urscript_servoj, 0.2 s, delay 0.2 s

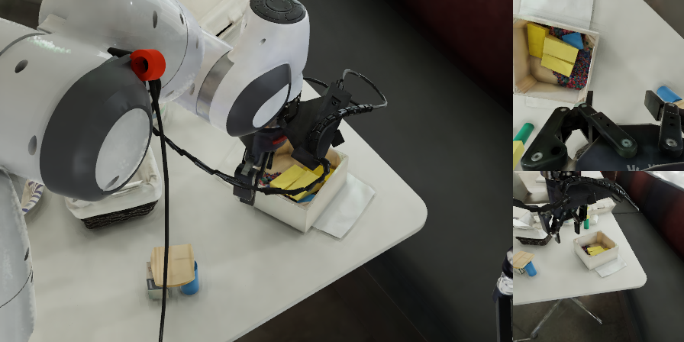R joints -34 12 -5 -130 7 140 -105, 419 -318 129, 2 7 -100, -88 48 2, 72. Camera -386 -210 1163, 62 -8 -78, -13 -99 0
servoj([-0.5925, 0.2027, -0.0794, -2.2714, 0.1136, 2.4477, -1.8339])
rq_move(48)

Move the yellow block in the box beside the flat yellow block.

servoj([-0.5033, 0.3743, -0.1605, -2.0415, -0.0430, 2.3961, -1.4803])
